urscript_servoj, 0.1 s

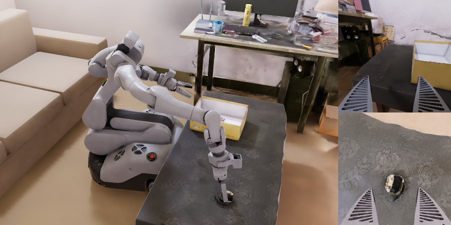R joints 54 -59 -117 -48 59 -64 47, 560 -581 75, 20 2 -98, 9 -100 0, 114. L joints 127 -18 -7 -164 5 17 -19, 330 264 100, 93 1 -38, 1 -100 0, 119. Base. Camera 440 -1634 1221, -11 82 -56, 99 13 0
servoj([0.9356, -1.0247, -2.0397, -0.8296, 1.0295, -1.1130, 0.8270]) # right
rq_move(13) # right
servoj([2.2122, -0.3102, -0.1148, -2.8598, 0.0832, 0.3024, -0.3372]) # left
rq_move(2) # left
set_base([0.000, 0.000, 0.0000])

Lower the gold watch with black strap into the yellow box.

servoj([0.8649, -0.9814, -2.0248, -0.7475, 1.0475, -1.0633, 0.8313]) # right
rq_move(10) # right
set_base([0.000, 0.000, 0.0001])
